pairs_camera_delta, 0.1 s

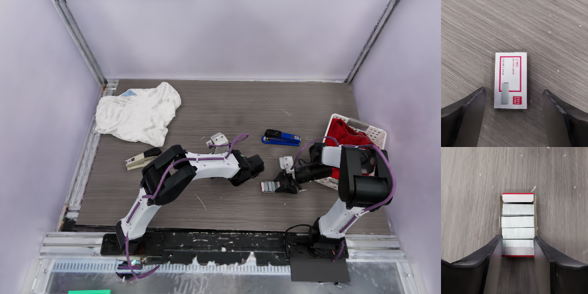R 208 141 989, -86 29 43, -4 -86 51, 37. L -17 56 1024, -44 -38 81, 86 -45 26, 61. Camera 948, -1 -50 -86

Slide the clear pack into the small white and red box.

R: position x=+0 y=+0 z=+0 grip=-8 | L: position x=-5 y=+9 z=+11 rotation rx=+0.0 ry=-0.2 rz=+0.1 grip=+1
